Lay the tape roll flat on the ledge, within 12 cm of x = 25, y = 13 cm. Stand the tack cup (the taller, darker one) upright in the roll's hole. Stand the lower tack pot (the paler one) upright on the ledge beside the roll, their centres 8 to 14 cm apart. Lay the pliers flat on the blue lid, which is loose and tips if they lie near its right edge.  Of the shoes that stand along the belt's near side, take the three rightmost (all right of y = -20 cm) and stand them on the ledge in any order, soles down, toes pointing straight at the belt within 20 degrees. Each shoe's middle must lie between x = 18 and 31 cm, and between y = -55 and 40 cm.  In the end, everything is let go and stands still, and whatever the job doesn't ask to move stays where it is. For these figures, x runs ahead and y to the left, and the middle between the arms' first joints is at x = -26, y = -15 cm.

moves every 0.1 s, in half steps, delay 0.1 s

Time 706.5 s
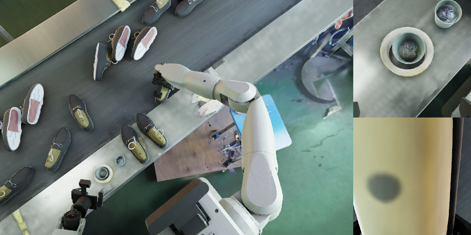C573 R489851405505599510407501536075e574760347 L409819262508581558599500487090e394737129

R496388502e527468511
R492380507499498502460e523468510
R493406509500500503460
R497426513503500502460
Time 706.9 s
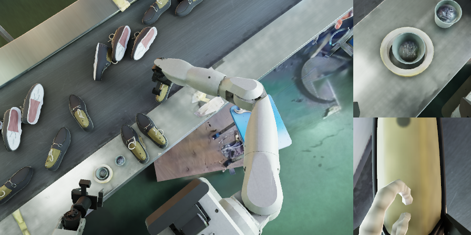C573 R489836403506600507406503535060e578756348 L409819262508581558599500487090e394737129

R495446516505500504460
R489458517504500505460
R488466516
R489470514
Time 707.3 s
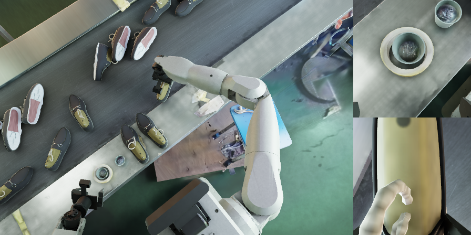C573 R490832403506600507406503535060e579754349 L409819262508581558599500487090e394737129

R489470514
R487470513
R489472511
R492482507
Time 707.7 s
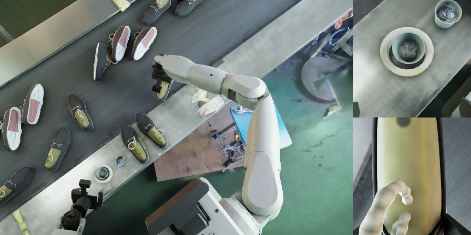C573 R489830404505600508406502535060e579754349 L409819262508581558599500487090e394737129

R499494502
hold
R504504498
R503504500
R503504500
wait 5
